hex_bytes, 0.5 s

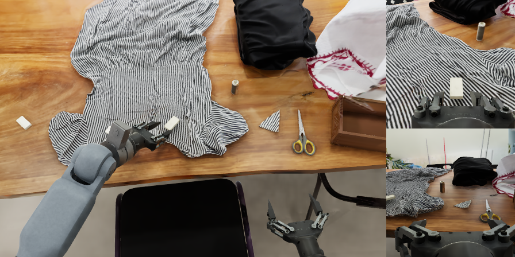R 208 859 273, -13 29 95, 99 0 14, 103. L -126 925 520, 49 58 65, 79 1 -61, 46. Camera 966, -4 87 49, 100 4 0

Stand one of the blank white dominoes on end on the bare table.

8008008008008008000007D87FC8868057FD8078F5
